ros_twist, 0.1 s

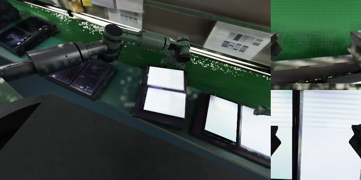R 503 -444 140, 28 2 -96, 2 -100 -1, 75. L 734 23 16, 35 1 -94, 3 -100 0, 75. Base. Head 23 60. Camera 100 25 710, 46 20 -86, 38 -92 -1

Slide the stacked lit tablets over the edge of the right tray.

right_twist: {linear: {x: 0.000, y: 0.000, z: 0.000}, angular: {x: 0.00, y: 0.00, z: 0.00}}
right_gripper: {position: 0.075}
left_twist: {linear: {x: -0.038, y: -0.007, z: 0.004}, angular: {x: -0.02, y: -0.01, z: 0.03}}
left_gripper: {position: 0.075}
cmd_vel: {linear: {x: 0.000, y: 0.000}, angular: {z: 0.00}}
head: {pan: 0.00, tilt: 0.00}
